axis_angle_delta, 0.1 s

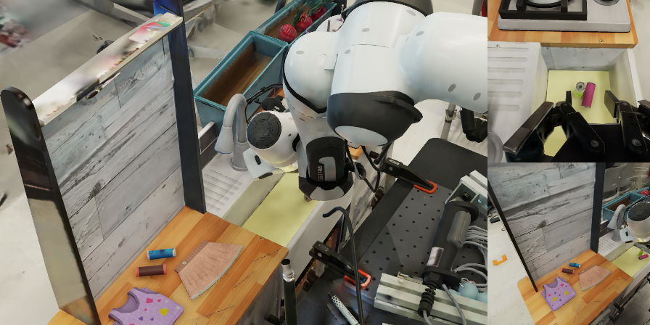R 581 -181 -4, 10 -62 -78, -99 -15 0, 52. Camera -5 795 1050, 45 -58 -68, -79 -62 0

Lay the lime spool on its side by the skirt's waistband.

position: 0.2 -0.3 -0.3; rotation: 0.05 0.79 0.61 0.8; gripper: 5.3
